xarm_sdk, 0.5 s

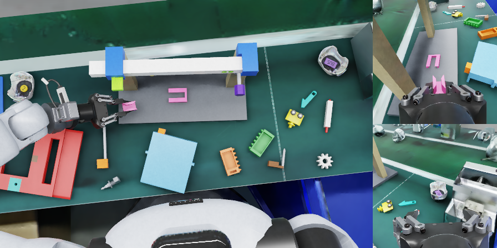R 299 -577 157, 70 39 -59, 49 -87 1, 90. L 385 129 94, 17 -75 -64, -98 -9 -15, 24. Camera 120 -3 1273, 17 -2 -99, -11 -99 0
right.set_servo_cartesian([298.6, -576.7, 157.2, 178.8, -53.6, 30.6])
right.set_gripper_position(850)
left.set_servo_cartesian([384.7, 128.5, 94.4, -166.9, -48.6, -94.5])
left.set_gripper_position(224)

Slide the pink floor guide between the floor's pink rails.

left.set_servo_cartesian([392.1, 47.5, 51.8, -180.2, -59.9, -74.5])
left.set_gripper_position(0)
